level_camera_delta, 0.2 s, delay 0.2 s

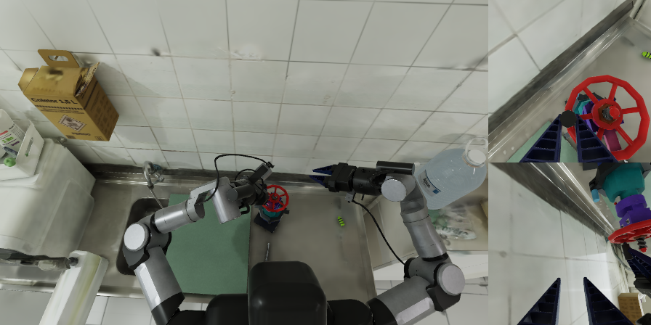R 243 878 434, -69 61 39, -56 -11 -82, 28. L 61 916 396, 49 73 47, 68 1 -73, 17. Camera 1170, -1 88 48, 100 1 0

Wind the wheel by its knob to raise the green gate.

R500500500500500500501 L495501493499500500493
